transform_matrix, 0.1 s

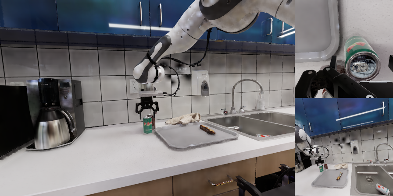R 662 261 97, 0 -1 -100, 0 100 -1, 85. Camera -58 426 282, 97 -23 -7, -23 -97 -4
matrix: -1.000 0.001 -0.003 0.662 0.001 1.000 -0.006 0.261 0.003 -0.006 -1.000 0.097; gripper: 0.085

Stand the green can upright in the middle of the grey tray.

matrix: -1.000 0.003 -0.001 0.668 0.003 1.000 -0.004 0.261 0.001 -0.004 -1.000 0.079; gripper: 0.084
